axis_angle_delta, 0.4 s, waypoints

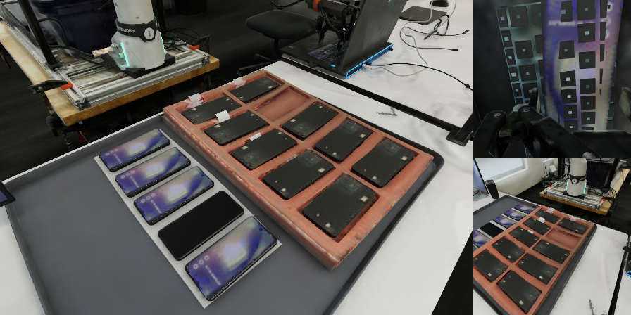R 418 561 51, 3 0 -100, -99 15 -3, 81. Camera 858 -480 466, -47 54 -69, 74 67 2

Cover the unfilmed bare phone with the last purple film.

position: 0.0 0.0 -0.9; rotation: -0.21 0.87 0.44 2.2
